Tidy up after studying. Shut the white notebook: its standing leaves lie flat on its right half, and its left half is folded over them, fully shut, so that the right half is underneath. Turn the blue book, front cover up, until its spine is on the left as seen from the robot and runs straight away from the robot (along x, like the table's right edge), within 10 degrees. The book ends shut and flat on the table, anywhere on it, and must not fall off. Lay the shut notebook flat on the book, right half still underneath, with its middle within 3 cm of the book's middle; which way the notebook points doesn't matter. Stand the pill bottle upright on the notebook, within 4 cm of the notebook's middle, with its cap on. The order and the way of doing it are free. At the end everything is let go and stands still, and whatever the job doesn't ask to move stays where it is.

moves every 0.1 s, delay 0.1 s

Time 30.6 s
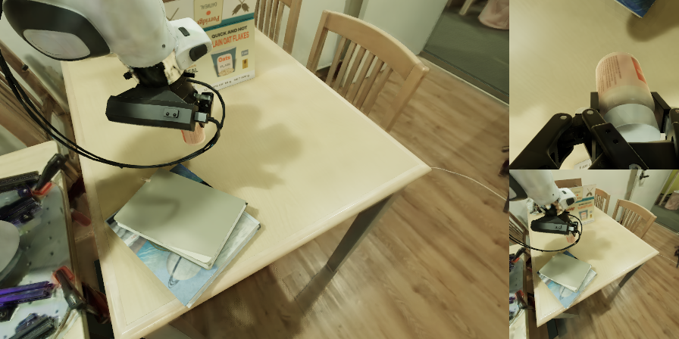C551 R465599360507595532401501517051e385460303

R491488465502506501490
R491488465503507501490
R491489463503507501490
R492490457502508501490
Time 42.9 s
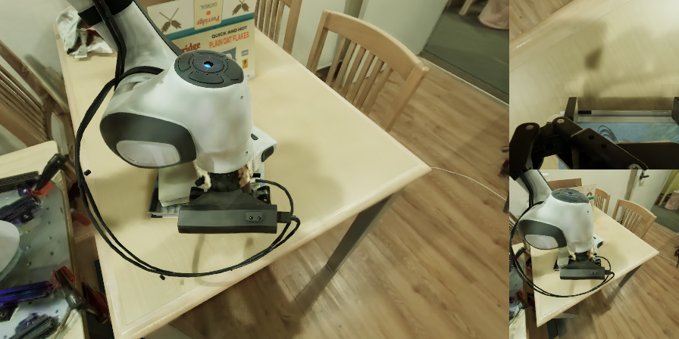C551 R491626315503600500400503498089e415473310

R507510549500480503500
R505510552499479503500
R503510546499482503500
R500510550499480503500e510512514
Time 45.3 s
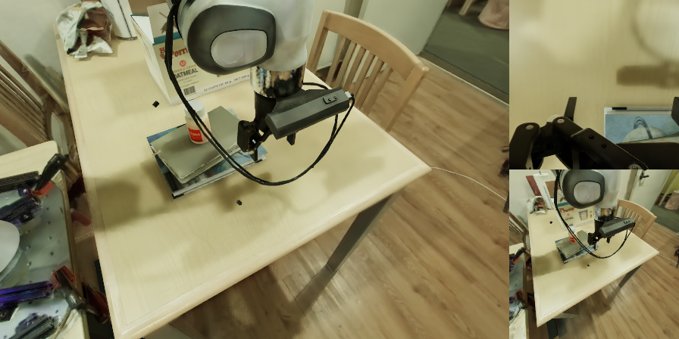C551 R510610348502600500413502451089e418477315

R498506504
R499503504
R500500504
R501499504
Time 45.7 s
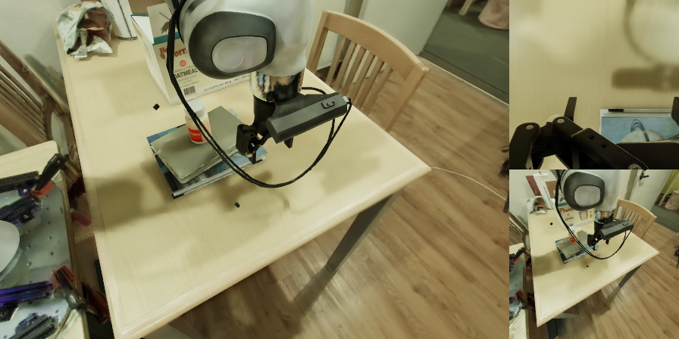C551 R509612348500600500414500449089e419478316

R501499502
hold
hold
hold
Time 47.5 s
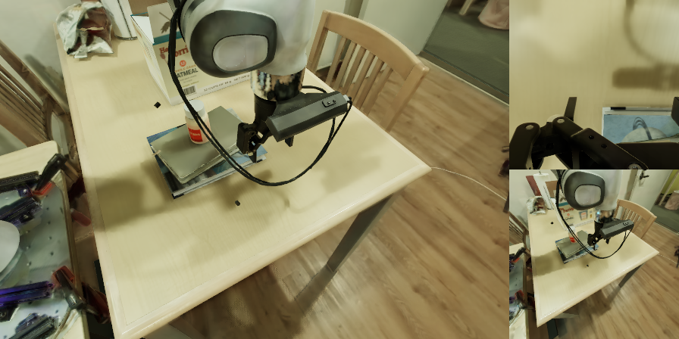C551 R510612348500600500414500449089e419478316

done
